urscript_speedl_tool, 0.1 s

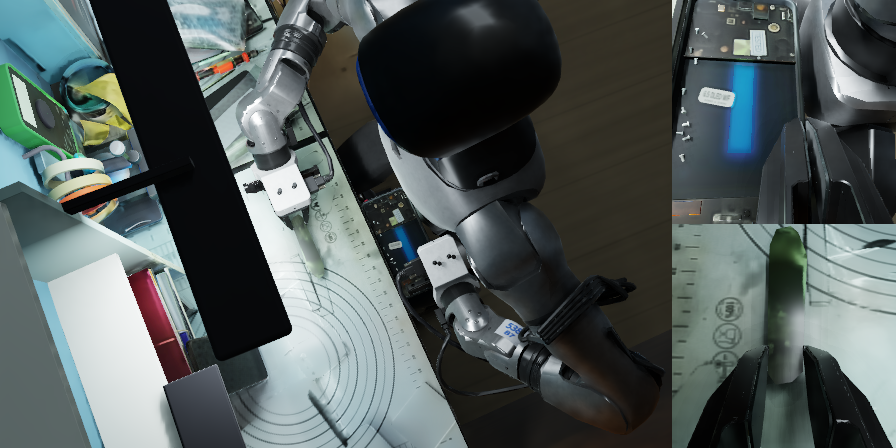R -56 854 186, 27 72 -64, -92 -1 -40, 18. L 143 880 152, -21 62 75, 91 -16 39, 2. Camera 879, 0 98 21, 100 0 0

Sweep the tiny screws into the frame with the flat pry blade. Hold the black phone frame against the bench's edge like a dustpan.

speedl(in_tool([-0.047, 0.086, -0.040, -0.11, 0.00, 0.15]), a=5) # right
rq_move(255) # right
speedl(in_tool([0.000, 0.000, 0.000, 0.00, 0.00, 0.00]), a=5) # left
rq_move(255) # left
